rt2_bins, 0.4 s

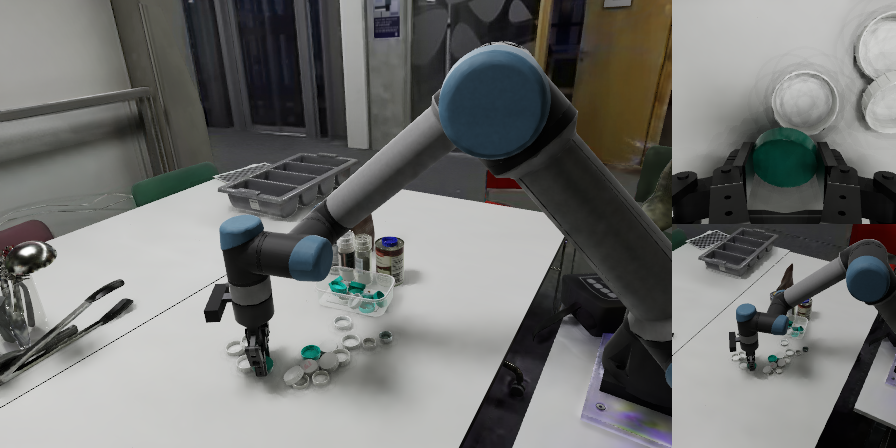R 620 313 24, 0 0 -100, 61 -79 -1, 37. Camera 69 754 617, 56 -72 -41, -80 -59 -6

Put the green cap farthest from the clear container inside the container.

0 127 108 162 127 128 146 255
